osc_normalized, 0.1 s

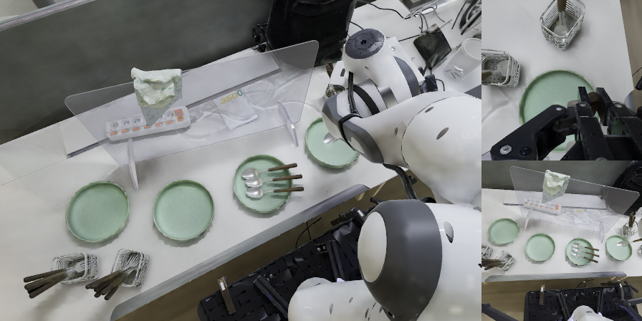R 391 -377 291, -6 -45 -89, -99 13 -1, 15. Camera 138 173 1039, 34 -17 -92, -45 -89 0

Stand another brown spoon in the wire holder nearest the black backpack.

[0.003, -0.087, 0.018, -0.046, 0.002, 0.017, 1.00]
